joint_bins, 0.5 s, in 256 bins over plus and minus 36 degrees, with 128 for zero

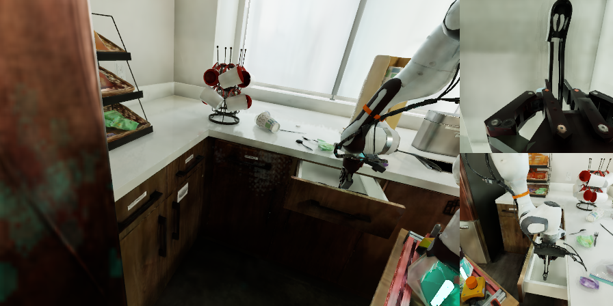R joints -40 19 0 -145 1 166 -68, 343 -295 -98, 0 -1 -100, -45 90 -1, 21. Camera 152 653 389, 61 -67 -42, -69 -71 12

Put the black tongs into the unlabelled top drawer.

128 131 128 129 127 130 128 16
